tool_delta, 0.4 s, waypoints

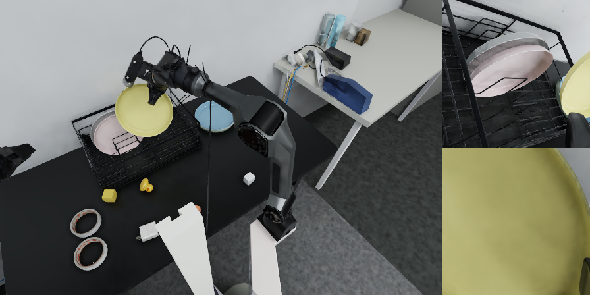R -208 493 632, -39 69 60, 32 -51 80, 1. L -476 478 358, 24 39 89, 72 -69 11, 23. Camera 802, 0 79 61, 100 0 0

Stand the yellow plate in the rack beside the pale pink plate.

R588443503481518444499 L500500500500500500501
